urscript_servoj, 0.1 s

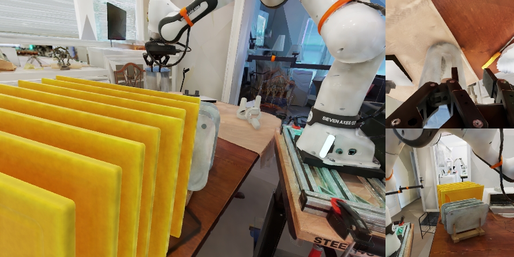R joints -32 45 19 -77 -42 137 60, 767 -302 280, 25 -37 -89, 81 59 -2, 38. Camera 258 657 420, 25 -88 -41, -95 -30 7
servoj([-0.5543, 0.7800, 0.3243, -1.3401, -0.7319, 2.3856, 1.0461])
rq_move(146)

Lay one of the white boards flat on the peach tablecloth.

servoj([-0.5550, 0.5372, 0.3544, -1.6113, -0.5772, 2.3090, 0.8080])
rq_move(145)
